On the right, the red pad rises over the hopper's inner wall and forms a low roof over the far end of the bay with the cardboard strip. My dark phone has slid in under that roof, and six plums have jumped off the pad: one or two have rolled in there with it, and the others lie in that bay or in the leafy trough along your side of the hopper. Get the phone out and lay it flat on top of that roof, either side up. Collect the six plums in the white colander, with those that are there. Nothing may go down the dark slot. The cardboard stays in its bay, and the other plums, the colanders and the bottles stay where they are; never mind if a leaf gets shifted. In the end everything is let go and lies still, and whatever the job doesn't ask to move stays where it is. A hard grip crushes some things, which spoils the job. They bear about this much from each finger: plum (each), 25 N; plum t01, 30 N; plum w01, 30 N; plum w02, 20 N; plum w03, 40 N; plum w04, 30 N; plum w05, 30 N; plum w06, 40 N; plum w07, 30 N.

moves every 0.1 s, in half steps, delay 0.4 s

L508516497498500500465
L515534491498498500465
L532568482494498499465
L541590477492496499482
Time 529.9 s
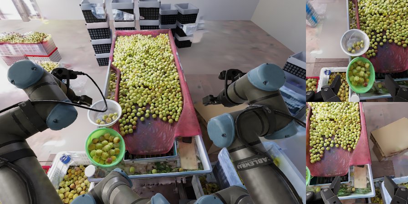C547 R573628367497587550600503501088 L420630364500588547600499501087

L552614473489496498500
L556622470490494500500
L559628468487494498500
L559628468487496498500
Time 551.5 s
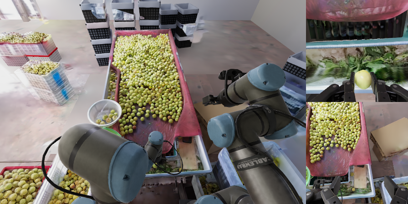C547 R573628367497587550600503501088 L509748338502600492600499504033

L499480504
L495462507
L475434531502498502500
L454424552
L425430584507496503500
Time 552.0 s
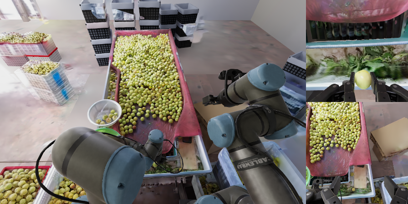C547 R573628367497587550600503501088 L509745339502600492600499504033

L411448598507494503500
L398462607509492505500
L399464609507494505500
L397466609507494505500
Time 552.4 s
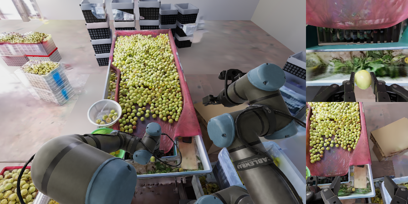C547 R573628367497587550600503501088 L503734345501600494600500505033

L397466609507494505500
L396468607507494505500
L396466607507494505500
L398468607507494505500
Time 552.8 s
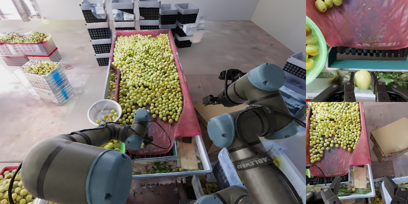C547 R573628367497587550600503501088 L485726364498600498600502509033

L397466609507494505500
L398468607507494505500
L397468609507494505500
L398468607507494505500
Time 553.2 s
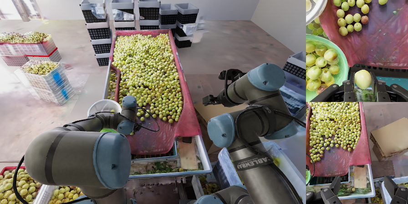C547 R573628367497587550600503501088 L466720384495600503599504514033

L396468607507494505500
L396468607507494505500
L396468607505494505500
L396472607505494505500
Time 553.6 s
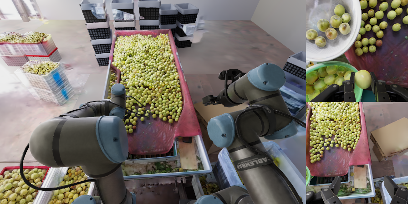C547 R573628367497587550600503501088 L448714404492599507598507518033

L398478605507492505500
L410510592507494503500
L421538582505496503500
L443588558
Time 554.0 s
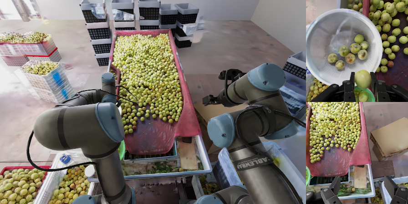C547 R573628367497587550600503501088 L429708424488599511597509522033

L455616544
L472628527
L477622520
L486594515
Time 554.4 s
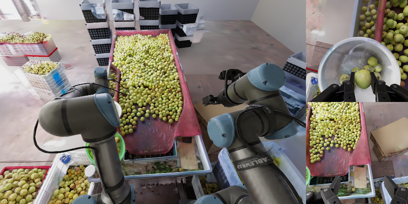C547 R573628367497587550600503501088 L413711441485598514596511525033

L490572510
L493548507
L493536505
L496520503
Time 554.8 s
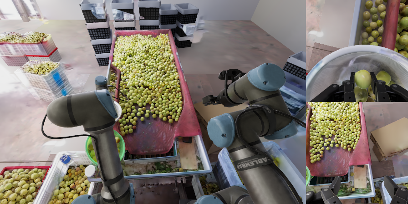C547 R573628367497587550600503501088 L407733446485598514596511525033

L498508500
hold
hold
hold
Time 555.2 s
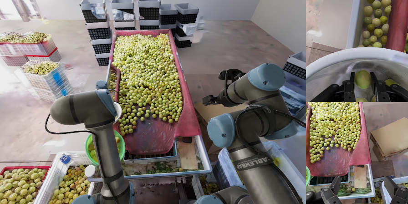C547 R573628367497587550600503501088 L406741448485598514596511525033

L500500500500498500513
L500500500500498500513
L504482497500500500513
L507462495
L512420488
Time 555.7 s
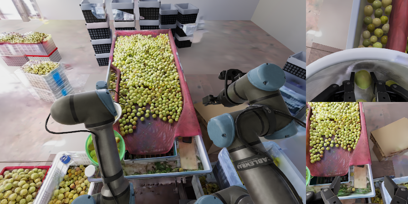C547 R573628367497587550600503501088 L406742448485598514596511525033

L518392485
L529372477
L536372474
L558400458498502498500
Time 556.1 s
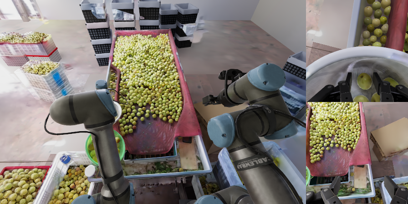C547 R573628367497587550600503501088 L406738447485598514596511525046

L576432446496504499500
L604476430495508497500
L617498423495508497500
L626514418495508497500
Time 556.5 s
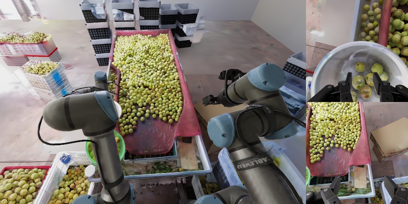C547 R573628367497587550600503501088 L412717443485598514596511525046

L624516418493508497500
L624516418493508497500
L624516418493508497500
L626516418495508497500
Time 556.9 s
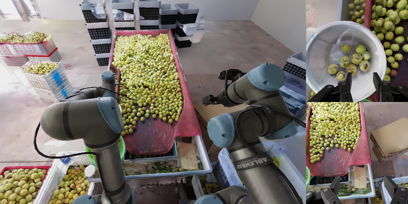C547 R573628367497587550600503501088 L430713430488599511597510520046

L624518418495510497500
L624518418493510495500
L624518418493508495500
L626516416493508497500
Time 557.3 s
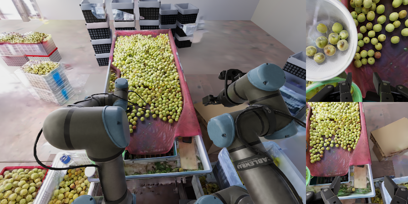C547 R573628367497587550600503501088 L453716415490599507599509515046

L624518416495508497500
L624516418493508497500
L624518416493508495500
L626518416493508497500
